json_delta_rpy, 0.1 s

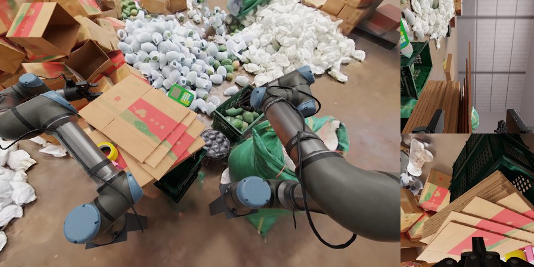R 393 -344 932, 16 63 -76, -97 25 0, 0. L 745 379 753, 18 -98 0, 1 0 100, 70. Camera -62 -18 1569, 45 -17 -87, -18 -98 9

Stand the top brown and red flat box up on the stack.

{"left": {"position": {"x": -1.5, "y": -4.7, "z": 0.4}, "rotation": {"roll": 0.1, "pitch": -0.4, "yaw": -0.4}, "grip": 0.63}}
